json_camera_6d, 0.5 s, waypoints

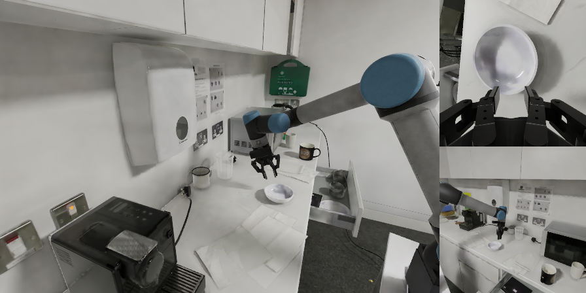R 233 129 986, 35 89 29, -92 26 30, 35. Camera 576, -2 -93 -35
{"arm": {"position": [0.233, 0.129, 0.986], "rotation": [-0.190, 0.368, -0.910, -0.918, 0.262, 0.298], "gripper": 0.035}}

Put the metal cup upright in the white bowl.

{"arm": {"position": [0.425, 0.094, 1.132], "rotation": [-0.822, 0.276, -0.498, -0.544, -0.126, 0.829], "gripper": 0.035}}
